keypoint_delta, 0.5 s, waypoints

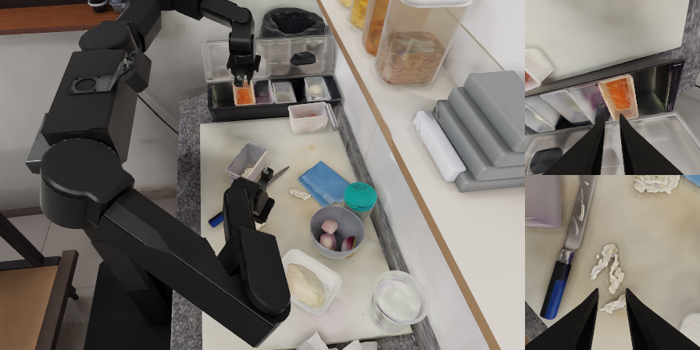R -16 849 570, 12 96 27, 89 1 -45, 34. L -57 742 1040, 2 98 17, -99 0 15, 19. Camera 922, 0 77 64, 100 0 0

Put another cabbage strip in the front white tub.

R502522493497501500504500494 L500500500495500500504500499
